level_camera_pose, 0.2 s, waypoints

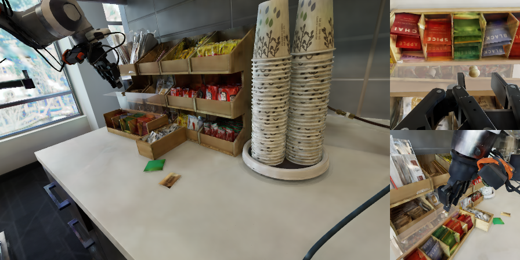R -341 89 808, 23 93 28, -78 0 63, 40. Camera 329, -5 38 92, 99 12 0
R415522452523593528422500563040

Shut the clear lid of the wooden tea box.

R416527454523593528422500563040
